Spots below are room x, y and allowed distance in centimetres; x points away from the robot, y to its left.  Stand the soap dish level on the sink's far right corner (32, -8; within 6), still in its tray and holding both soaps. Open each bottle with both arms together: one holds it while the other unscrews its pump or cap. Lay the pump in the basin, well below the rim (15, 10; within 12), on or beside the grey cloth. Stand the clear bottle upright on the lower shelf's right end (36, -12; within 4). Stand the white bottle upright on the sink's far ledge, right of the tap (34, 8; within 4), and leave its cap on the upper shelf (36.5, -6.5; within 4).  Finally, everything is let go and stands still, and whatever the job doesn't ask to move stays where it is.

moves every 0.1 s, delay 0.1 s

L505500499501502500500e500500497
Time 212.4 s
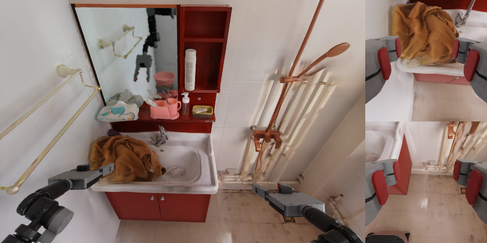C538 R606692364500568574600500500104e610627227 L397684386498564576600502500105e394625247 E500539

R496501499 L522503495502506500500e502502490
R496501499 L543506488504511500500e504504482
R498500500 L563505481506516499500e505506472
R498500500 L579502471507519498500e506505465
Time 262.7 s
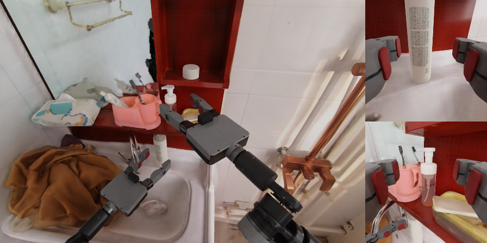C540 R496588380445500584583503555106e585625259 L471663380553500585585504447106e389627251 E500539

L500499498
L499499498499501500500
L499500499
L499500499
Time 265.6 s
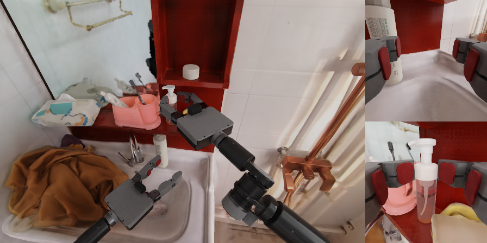C540 R489590395445500584584504555018e581619269 L486658363564500576576504436106e386629243 E500539

R497500506500500500484 L507499496500502500500
R497501505499500500487 L507498496
R497500503500500500492 L505499497e504502497
R499500502500500500493e505498506 L504499498
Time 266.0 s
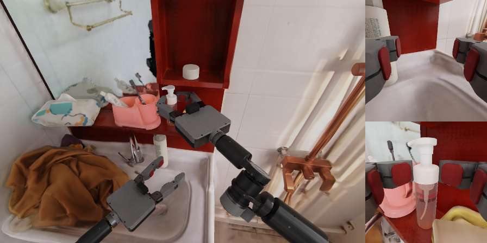C540 R487590396445500583583503555012e581618271 L489658361566500575575504434106e386629243 E500539

R500501501500500500493e508498507 L505499498500501500500
L505499497
L504500497
L504499498500501499500
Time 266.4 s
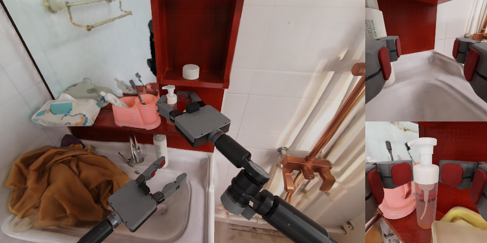C540 R487590397445500584584504555012e582617272 L490657361567500575574504433106e387629242 E500539

L503500499
R500499500 L503501498
R500498500 L503499498
R500498500e506498506 L503499499500501500500
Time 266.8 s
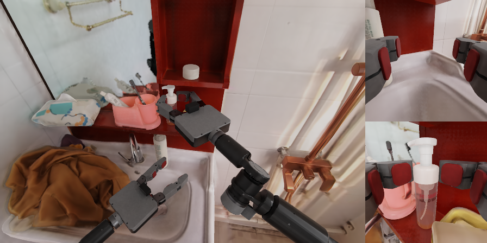C540 R487590397445500584584504555012e582617273 L492657360567500574574504433106e388629243 E500539

R500498500e506498506 L503499499
R500498500 L502500499e504502495
L502500499e504502495
R500499500 L502500499
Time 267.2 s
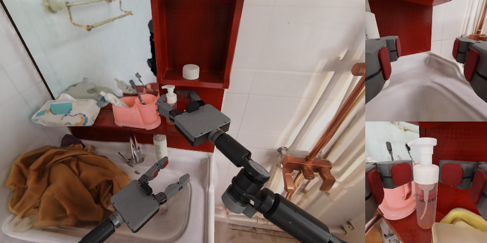C540 R487589397445500584584504555012e584616274 L493656359568500573573504432106e388630242 E500539

L502501499
R500498500 L501500499
R500498500 L502500499500501500500
R499498500 L502500499
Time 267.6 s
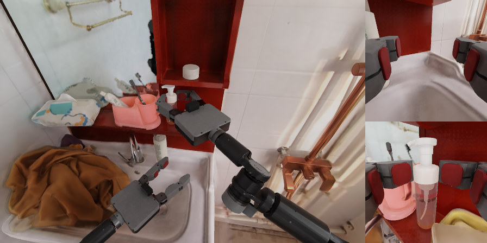C540 R487589397445500584584504555012e584616275 L494656359568500573573504432106e389630242 E500539

R500498500 L502500499
R500498500 L502499499
R500497500 L502499499
R500498500 L502500499
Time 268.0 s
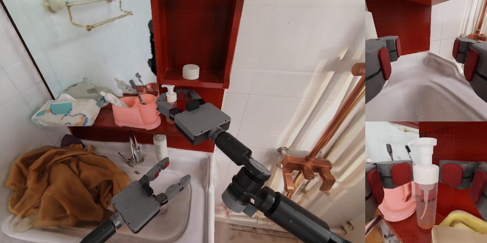C540 R487588397445500584584504555012e584615275 L494656359569500573572504431106e389630242 E500539

hold
hold
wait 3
R499500495
R498500490
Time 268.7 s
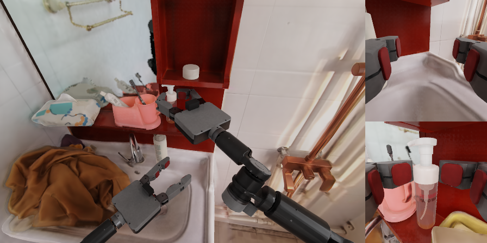C540 R487587397445500584584503555012e584615275 L495656359569500573572504431106e389630242 E500539

R498499487
R498500486
R498500488
R498500488
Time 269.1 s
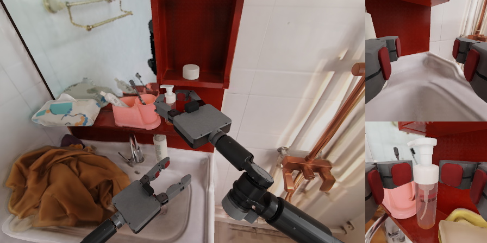C540 R486586392445500584584503555012e584617274 L495656359569500573572504431106e389630242 E500539

R498500487500498500493
R498500488
R499501488500498500493e501506492
R498500486500497500493e501507491
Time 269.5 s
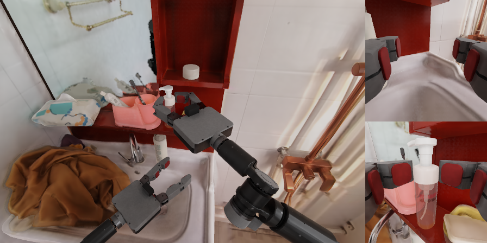C540 R486586387443499582582503557012e586618272 L495656359569500573572504431106e389630242 E500539

R498500488500497500493
R498500488500497500493
R498501487500496500493
R498500488500496500493
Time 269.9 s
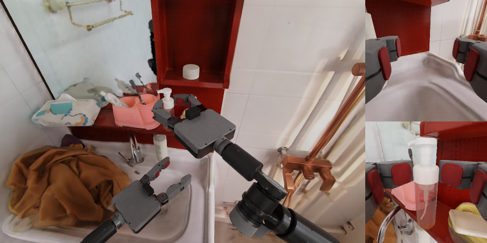C540 R485586381440499580580503560013e588620270 L495656359569500573572504431106e389630242 E500539

R499500488500497500493e500506492
R498500488500497500493e497507489
R498501488499497501493
R500501493
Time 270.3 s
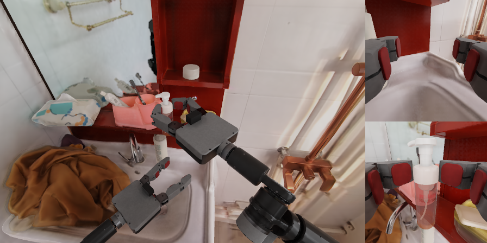C540 R484586376436499576576502564013e590622268 L495656359569500573572504431106e389630242 E500539

R500501494500499500493
R499500492500498500493
R499500492500497500493
R499500493e497504493
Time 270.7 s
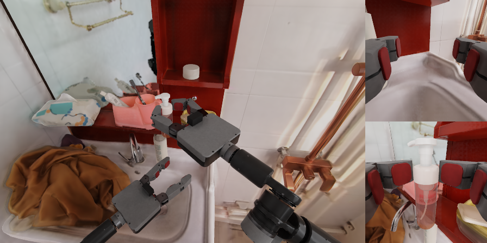C540 R484586373434500575575503566013e591623267 L495656359569500573572504431106e389630242 E500539

R499501494e493505491
R499500494499498501493
R499501494
R500500495e499502496
